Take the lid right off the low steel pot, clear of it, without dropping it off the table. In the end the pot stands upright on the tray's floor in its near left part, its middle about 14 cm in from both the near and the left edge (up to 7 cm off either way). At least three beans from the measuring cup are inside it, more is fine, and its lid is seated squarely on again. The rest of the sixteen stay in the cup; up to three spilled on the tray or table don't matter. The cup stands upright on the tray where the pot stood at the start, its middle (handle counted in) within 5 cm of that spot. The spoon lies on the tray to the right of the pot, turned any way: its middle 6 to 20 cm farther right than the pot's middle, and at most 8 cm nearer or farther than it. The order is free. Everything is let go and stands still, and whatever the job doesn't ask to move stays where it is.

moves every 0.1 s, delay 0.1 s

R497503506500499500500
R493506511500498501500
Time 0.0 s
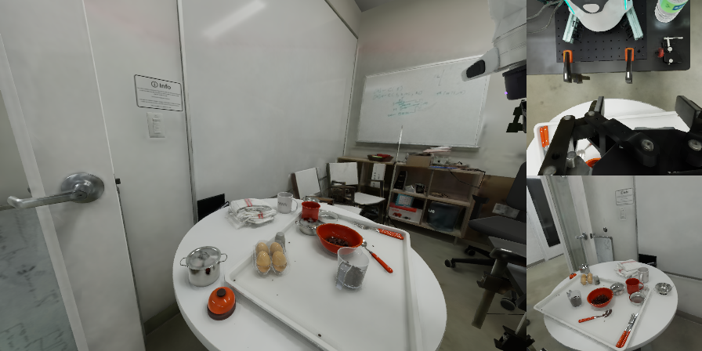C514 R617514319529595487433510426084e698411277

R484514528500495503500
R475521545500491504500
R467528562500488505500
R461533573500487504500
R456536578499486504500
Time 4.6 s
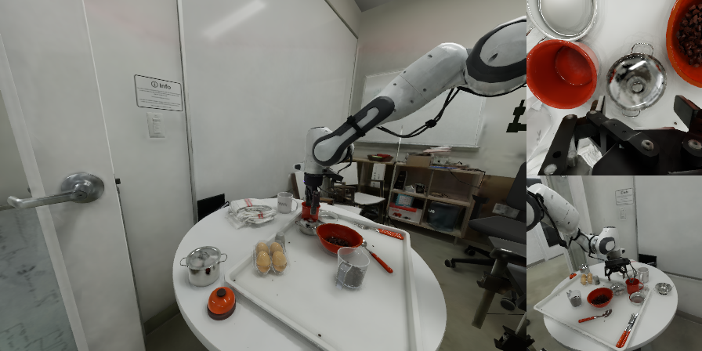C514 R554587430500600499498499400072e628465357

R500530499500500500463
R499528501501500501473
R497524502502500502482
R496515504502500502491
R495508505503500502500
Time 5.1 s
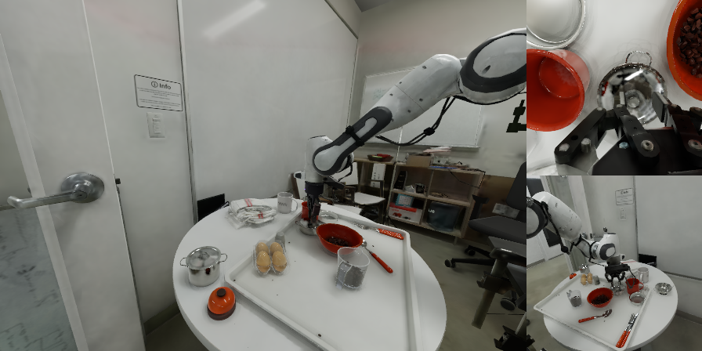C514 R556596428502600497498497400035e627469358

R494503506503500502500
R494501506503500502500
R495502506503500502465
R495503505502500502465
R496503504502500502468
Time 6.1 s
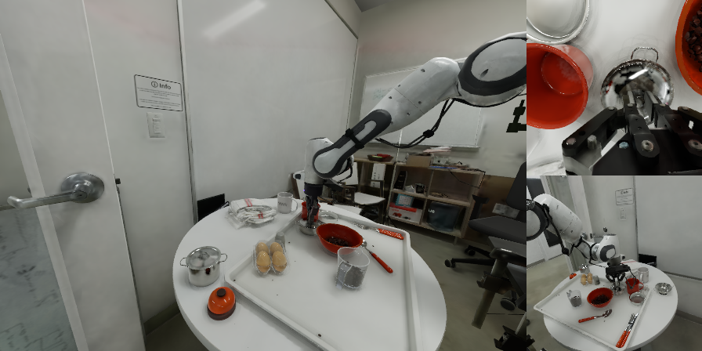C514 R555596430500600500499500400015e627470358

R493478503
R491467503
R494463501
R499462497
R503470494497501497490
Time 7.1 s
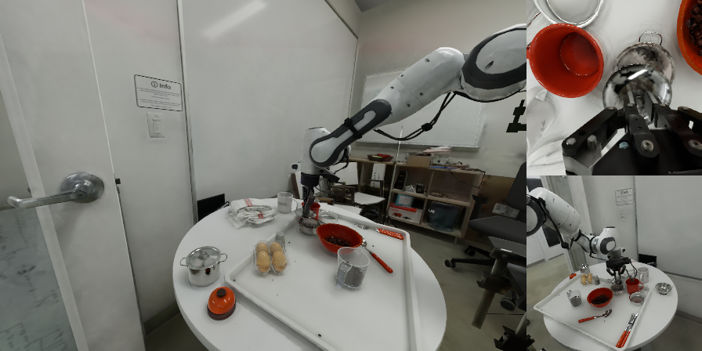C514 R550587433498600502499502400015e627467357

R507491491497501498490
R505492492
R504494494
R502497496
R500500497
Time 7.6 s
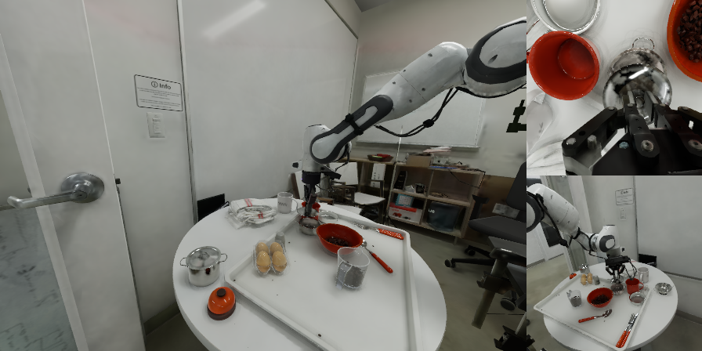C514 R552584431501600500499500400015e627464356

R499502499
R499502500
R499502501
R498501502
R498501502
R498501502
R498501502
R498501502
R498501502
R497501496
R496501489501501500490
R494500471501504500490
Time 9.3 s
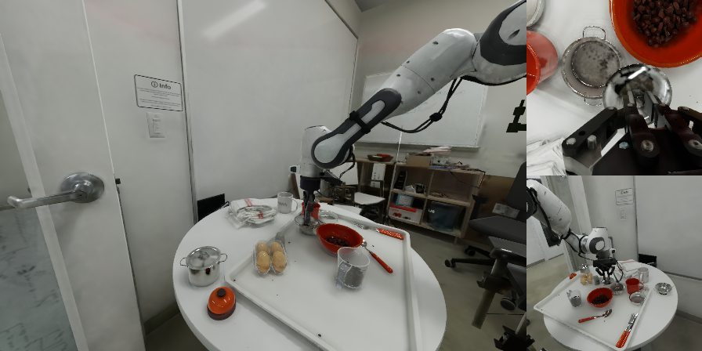C514 R545586408500600498489498401015e624457349

R499497420502510499490
R502504430502509500490
R504522452503507500490
R504538470503506500490
R505544488503504500490
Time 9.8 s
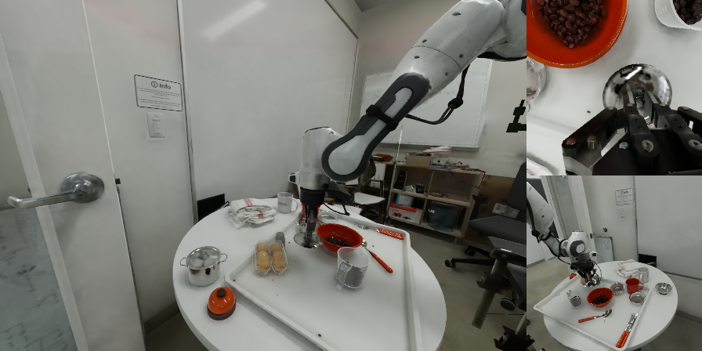C514 R541590381500600498479498402015e620450340

R502547500503502500490
R502539505
R500531507
R499522507
R498516506
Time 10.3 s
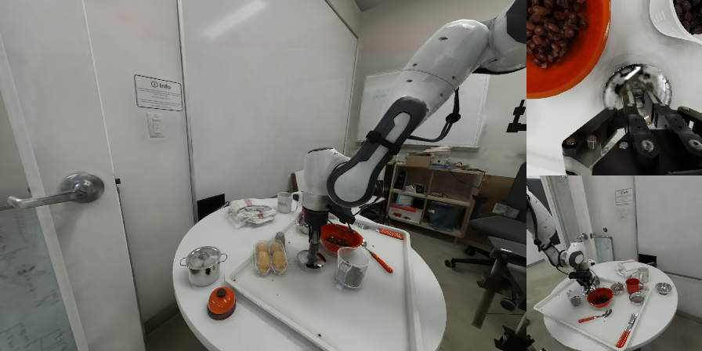C514 R544603379501600497476498403015e617456340

R497510506503500501490
R497507506503499501490
R496505507503499501527
R496505507503499501527
R497505507503499501527
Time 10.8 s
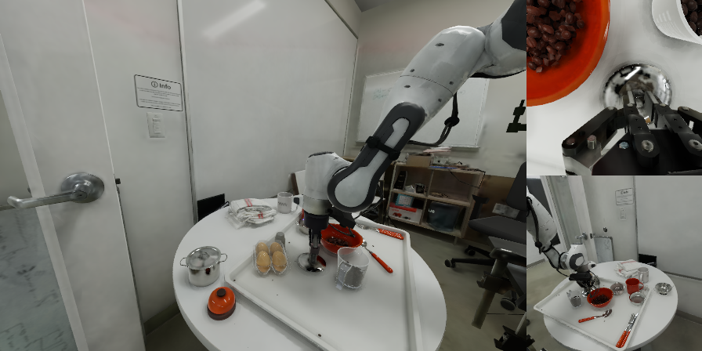C514 R544605378501600497476498403023e616458341

R497505506503499500519
R497505505502499500510
R497504503
R498502502
hold
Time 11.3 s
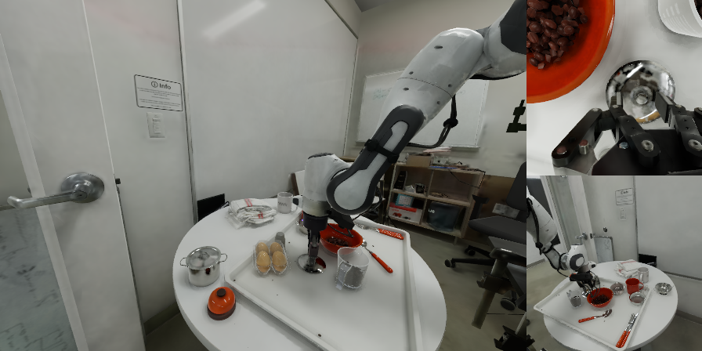C514 R543606380500600499477500403043e615459340

hold
hold
hold
R501492500500500500493
R501484500500500500493
R502467504500501500494
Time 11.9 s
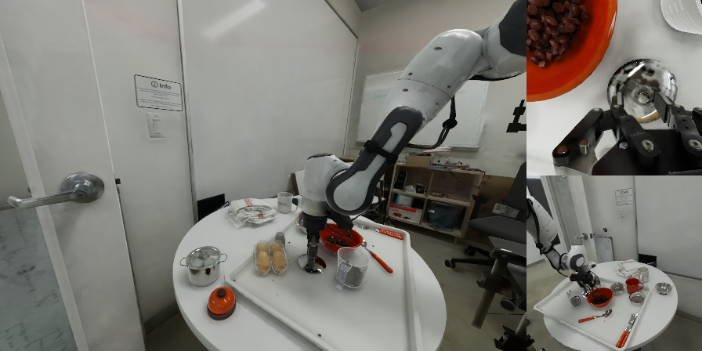C514 R543606380500600500477500403035e616458340

R504451508
R510449526499505499500
R518452541498508498500
R524462560497511497500
R525471573497513498500
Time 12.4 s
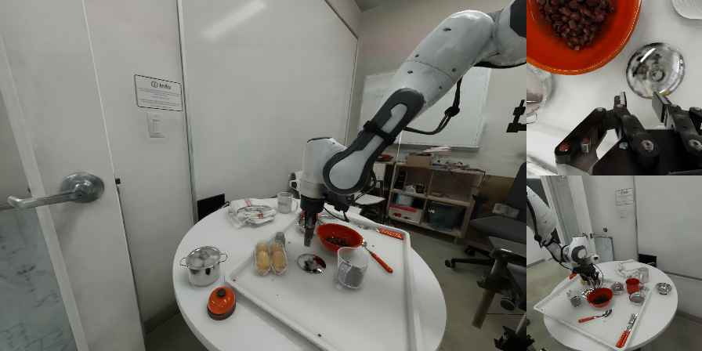C514 R543591393499600503471502404035e619453342

R521479573497513498500
R516486568496511499500
R508505548496508499500
R503521532496505500500
R499531514496502500500
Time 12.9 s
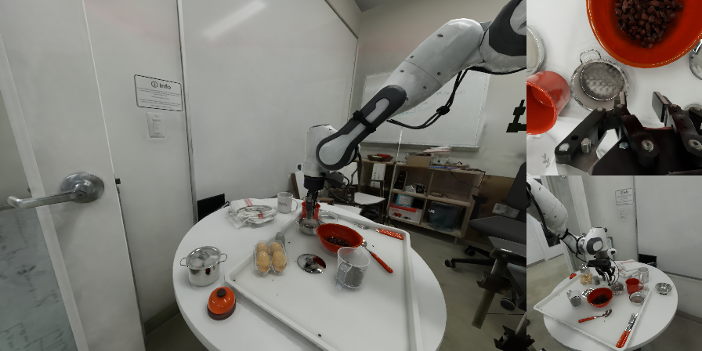C514 R550586419500600504456503410035e624456349

R497534503496500499500
R497523499496499500500
R496512499497499500500
R496502500497499500500
R497498499
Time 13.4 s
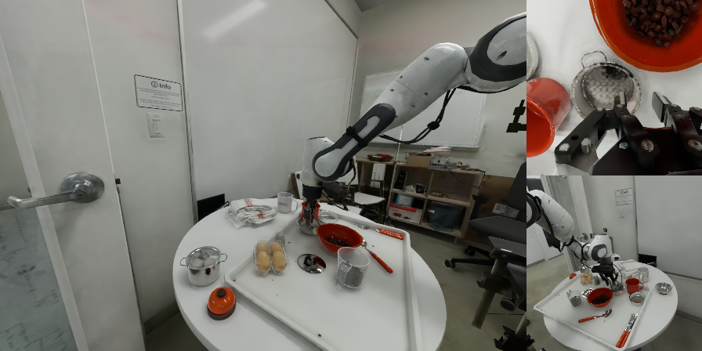C514 R550595420500600502455502411035e622464352

R498497498497499500500
R500498496497499500500
R500499496497499500500
R501500497
R500500498
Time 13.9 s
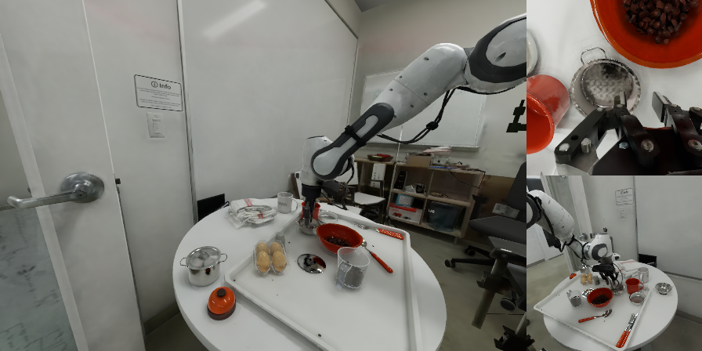C514 R550594420500600501456501410035e622464352

hold
hold
hold
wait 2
R500507502
R498513503
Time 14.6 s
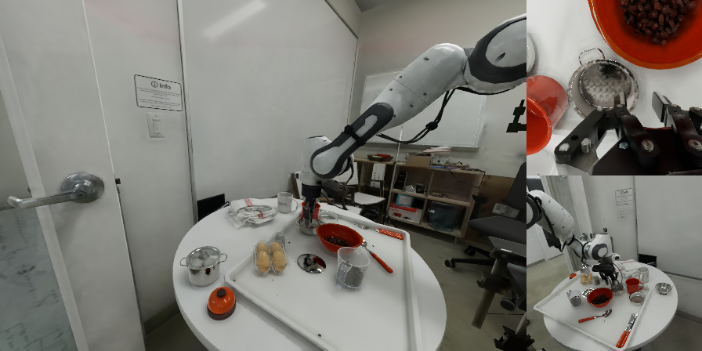C514 R550595419500600500456500410035e622465352

R498519502
R498522501
R498521501
R498518501
R498511502
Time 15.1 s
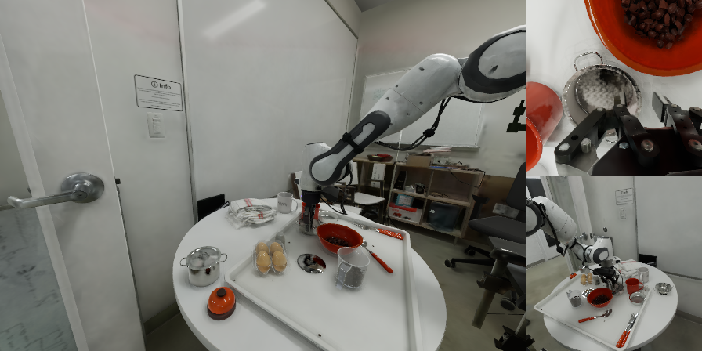C514 R550602419501600498456499410035e621469353

R497506503
R496502503
R496500504
R497500503502500502465
R497501503502500502465
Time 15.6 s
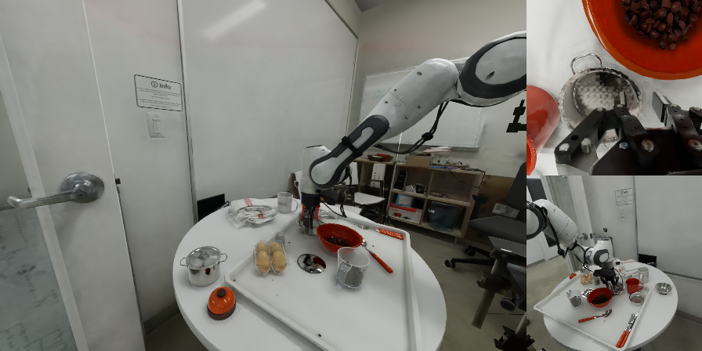C514 R550603419501600498456499410032e621471353

R497501502502500501468
R499501501501500501477
R500501500501500500487
R500501500501500500492
R501501500500500500492
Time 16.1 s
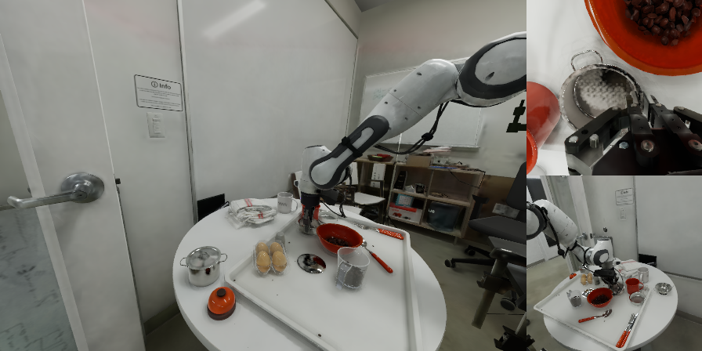C514 R549603420500600500456500410007e621471353

R501501499500500500492
R498497499
R495492499
R492480499
R490468499
R492454499
R497443499
R502448496499500497492
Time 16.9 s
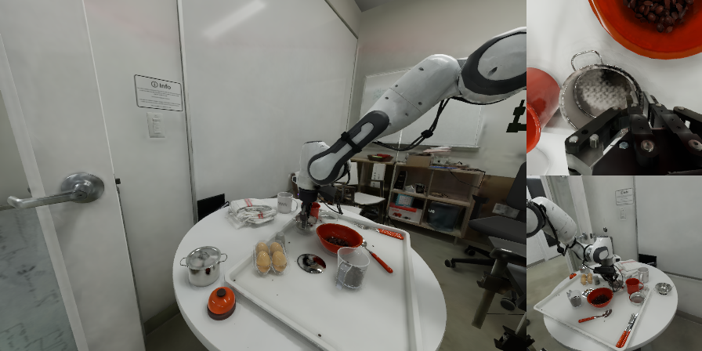C514 R545595421497600501457500410007e621468352

R507456493498500496492
R510471490498501496492
R511483490498501496492
R511490490498501496492
R510492491498501496492
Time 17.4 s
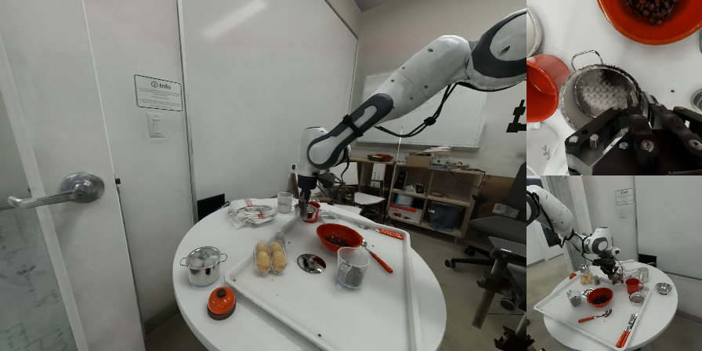C514 R544587422497600502457500410007e623462351

R509491492498501497492
R508490492498501497492
R507490494499501497492
R505492495
R504495497
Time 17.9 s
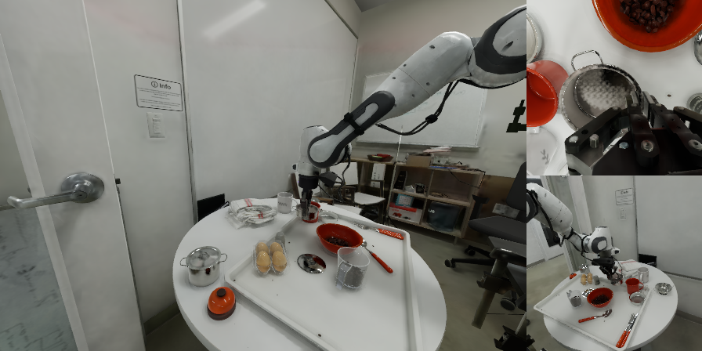C514 R546585420499600500457499410007e623461351

R503499499
R502502501
R501502503
R500502503
R499501503
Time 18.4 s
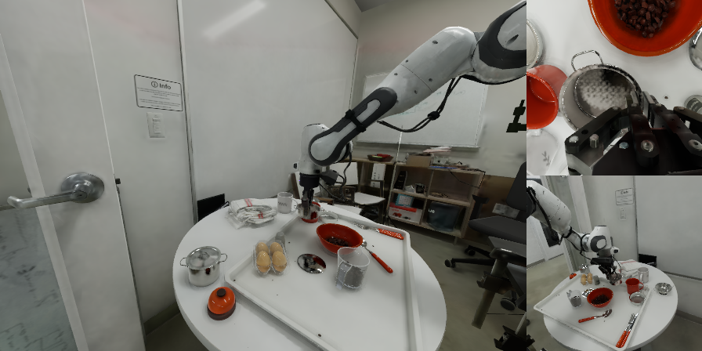C514 R547584419500600500456500410007e623459350

R498501502
R498501502
R498501502
R498501502
R499501502
R499500495
R500498488
R504493467
R507487448
R512480428
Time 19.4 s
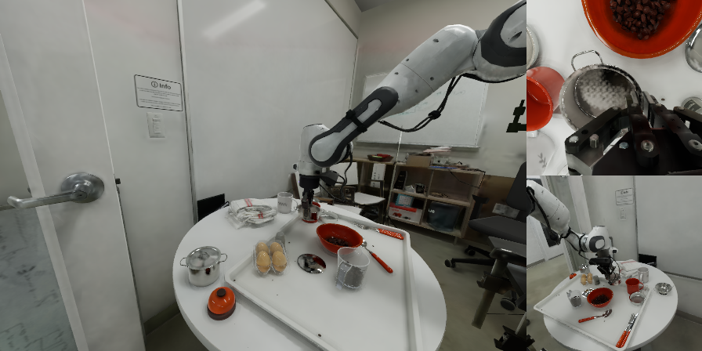C514 R546584414501600500456500410007e623455347

R516474415
R521473406500493501492
R524474403500486501492
R526478402500479501492
R527481403500475502492
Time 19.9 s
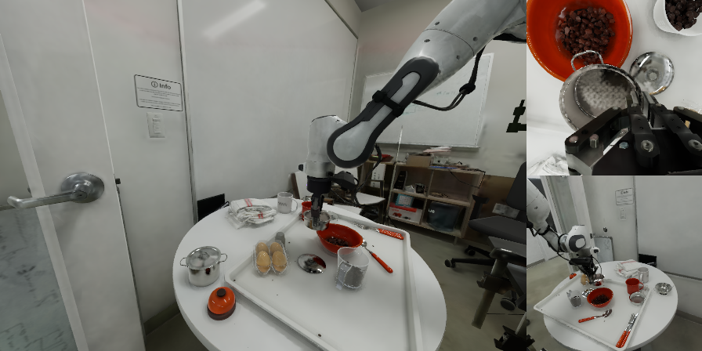C514 R548578382502600500466500406007e625440335

R526482405500471502492
R525483406500469502492
R524483408500467502492
R523483409500467503492
R521485411499467503492
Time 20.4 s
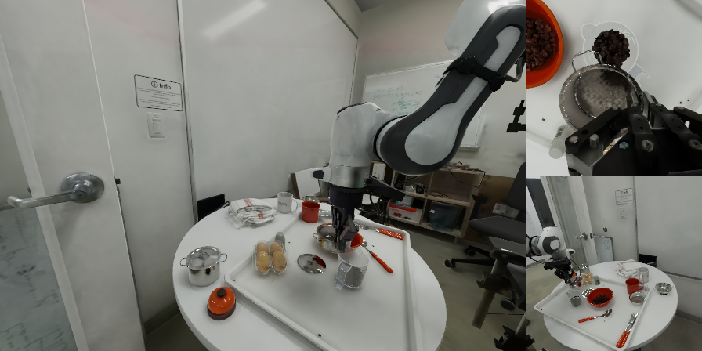C514 R554575346502600500501500400007e630428323

R521487414500468503492
R517502428500472503492
R514516441500476503492
R508542463499483502492
R502563480499489502492
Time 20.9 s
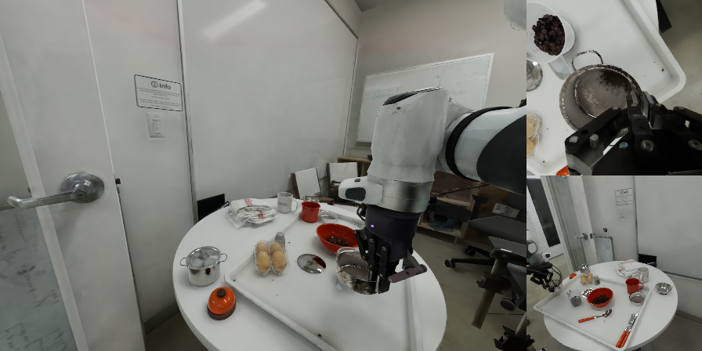C514 R559577319502600501533500405007e630425316

R497571493499494502492
R493572499499497502492
R491557500
R490541500
R491527499
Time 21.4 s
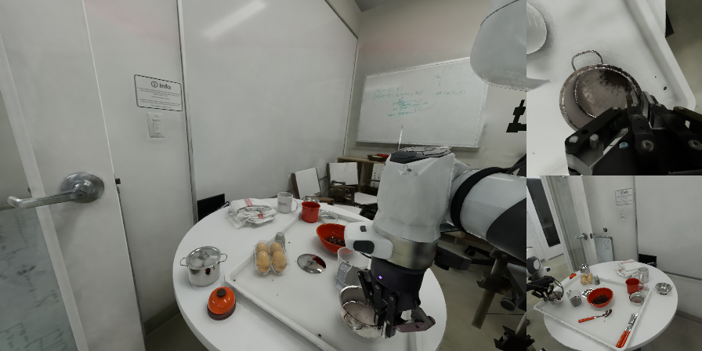C514 R561599317503600500537499407007e618436317

R493518499
R493511498
R493506498
R493504499500500503531
R493503499500500503531
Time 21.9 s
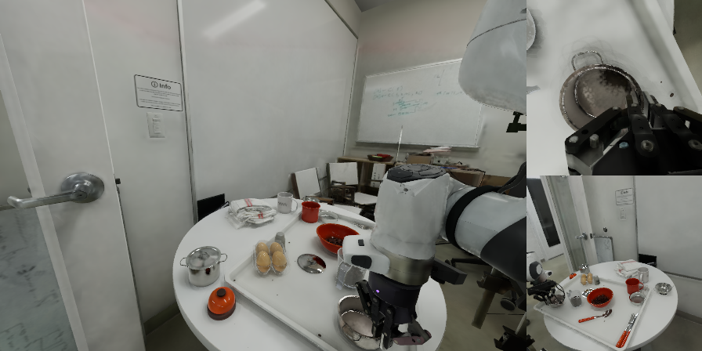C514 R561603317502600500538499407008e614440317

R493503499499500502530
R494503499499500502521
R495503499499500502512
R497502499
R499502499
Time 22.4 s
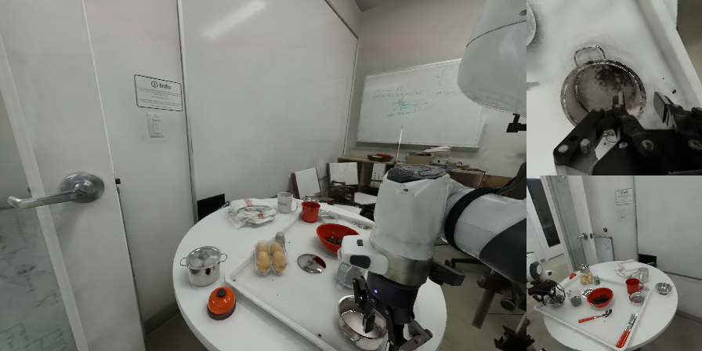C514 R560603317500600500538500407038e614441317

hold
hold
hold
R500492501500500500512
R500485500500500500512
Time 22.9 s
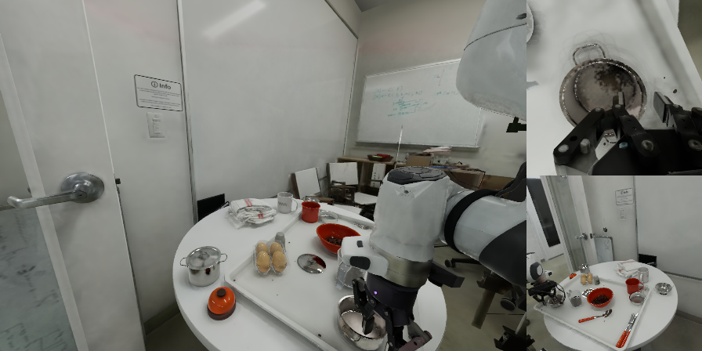C514 R560604317500600500538500407040e614440317

R499467502501499498510
R499450504502498496500
R497442517509492485500
R495440530516487476500
R489447540521482468500
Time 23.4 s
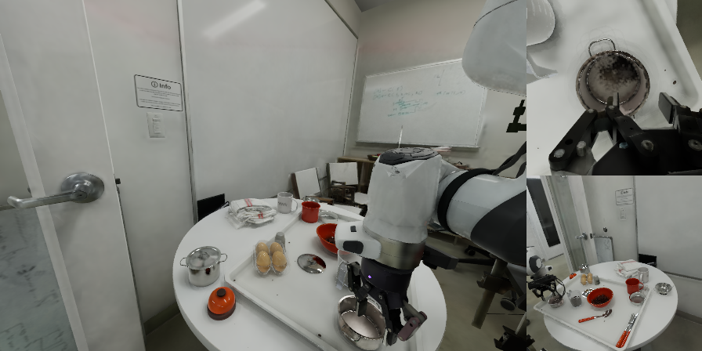C514 R557592322509599506541502409050e617437315

R483456543523479464500
R480467545524478462500
R478477545523478462500
R484497539518483468500
R490511532513487474500
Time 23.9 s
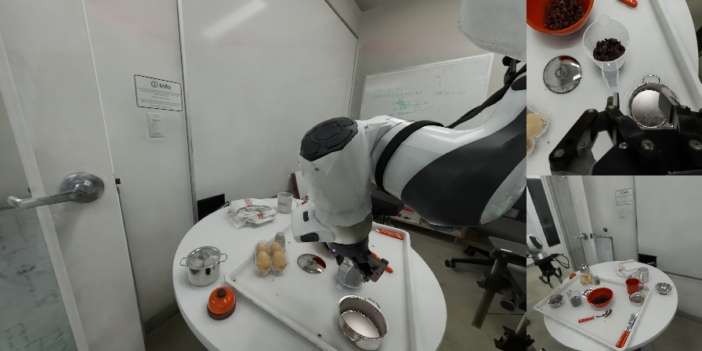C514 R552577339542581541564506423050e613441309

R498520523507492482500
R503520515503495488500
R503511507501497492500
R502501501500498494500
R501494497499498495500
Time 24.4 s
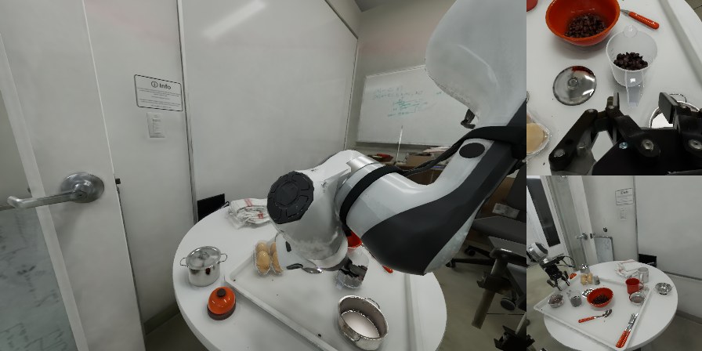C514 R552585347549572549568503427050e605453307

R501491496499498495500
R502491495499498495500
R502493495499499496500
R502496495
R503499497
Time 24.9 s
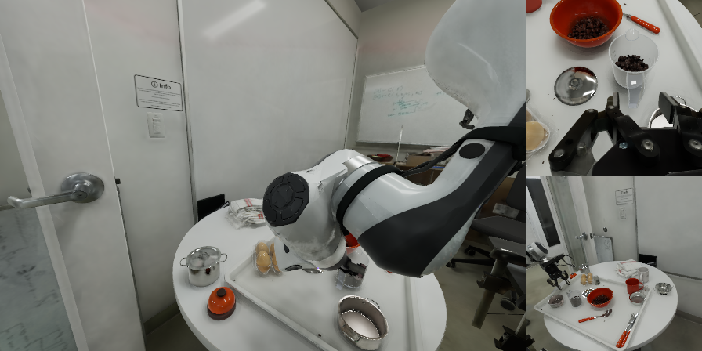C514 R551583346550570550570501429050e604453307

R503500498
R502501499
hold
hold
hold
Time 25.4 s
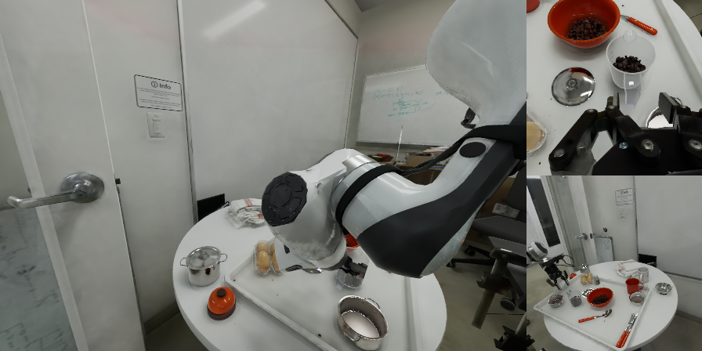C514 R552583346551571549570500428050e604453306

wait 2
R499504504500501500500
R498507508500503500500
R503514513
R508521517
R511523515
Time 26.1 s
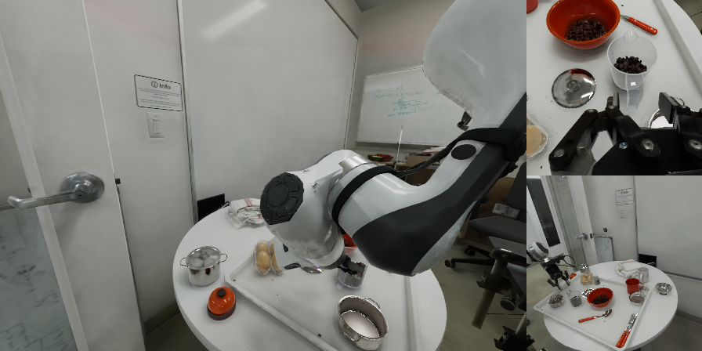C514 R553585348553570548568500427050e604455307

R510522512
R506519509
R505516507499499503500
R503512505500499503500
R502509504500499503500
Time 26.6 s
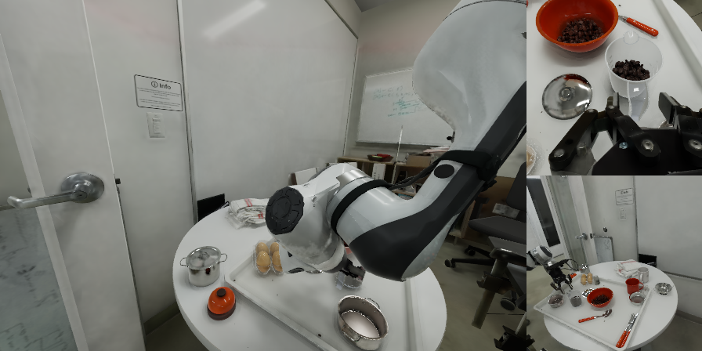C514 R556590351554569547567498426050e603457308

R501507503500499503500
R500506502500499503500
R500506502500499503460
R500506502500499503460
R501505502500499503460
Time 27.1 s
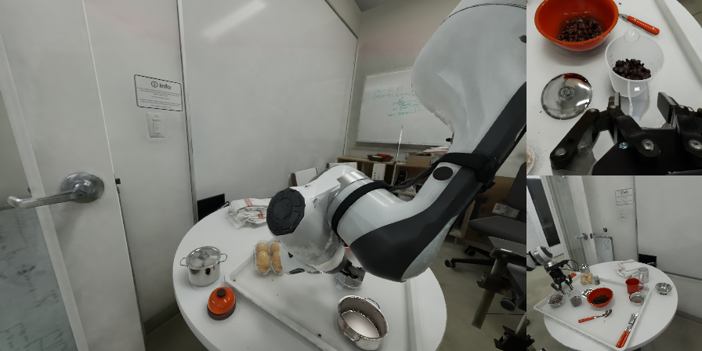C514 R556591351554570547567498426038e603457309

R501503503501499502462
R501500502501499501471
R501499500501500501475
R501499499500500501475
R501499499500500501475
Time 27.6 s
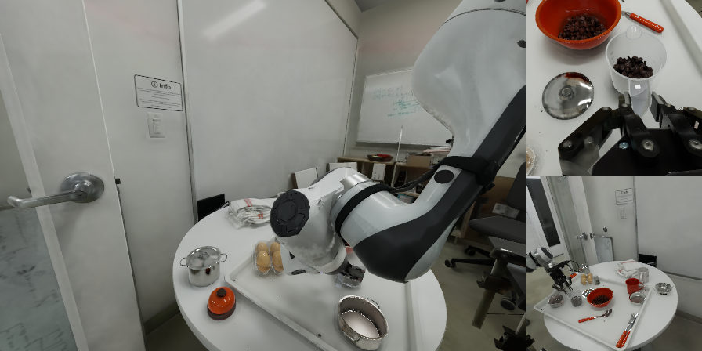C514 R557592352552571548568500426025e603457309

R501493499
R500487499
R500471499
R500457499
R501455499
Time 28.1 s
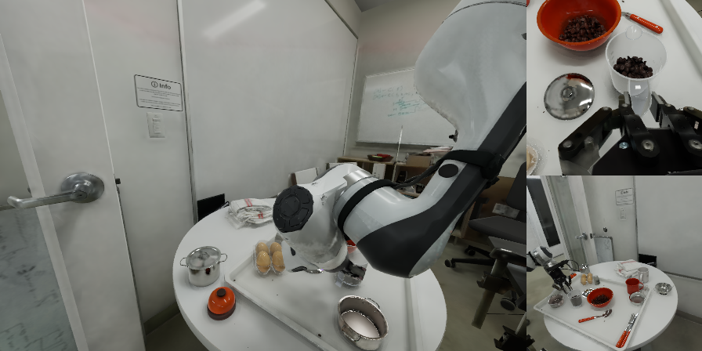C514 R556588352551572548568501426025e605454309

R503457499
R506469498500500496490
R507480498499500495490
R507488499499500495490
R506492499499499495490
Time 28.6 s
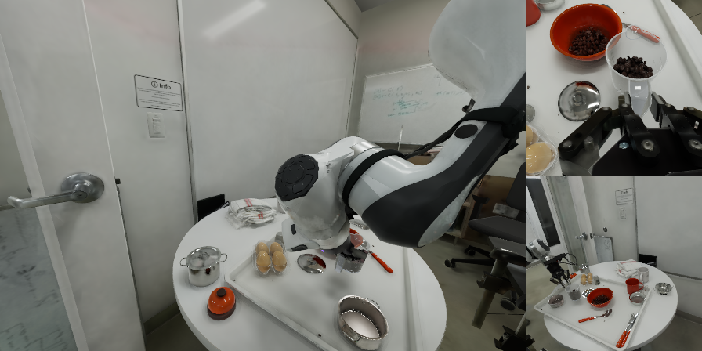C514 R555580352549572548567503426025e608448309

R505492499499499495490
R503491499499499496490
R502492499499500496490
R500493500
R499496500
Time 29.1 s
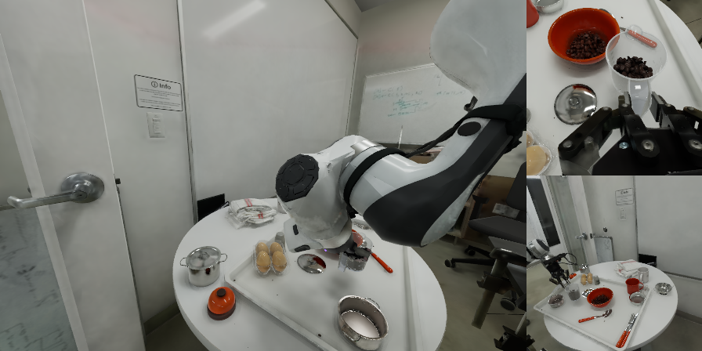C514 R557578352552571548568500427025e608447309

R498499499
R498502499
R499503498
R499503499
R499503499
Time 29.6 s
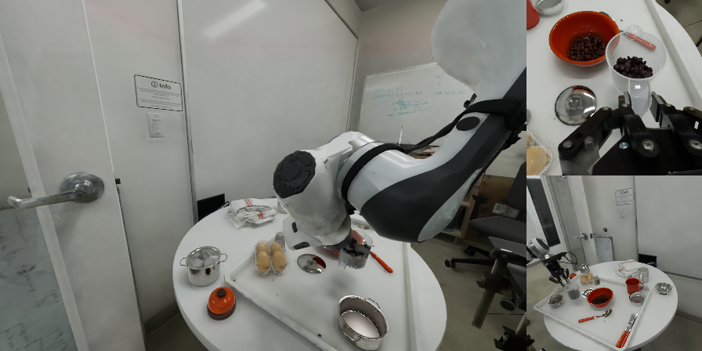C514 R557577352552571548568499426025e608447309

R499503500
R499503500
R499503500
R499503500
hold
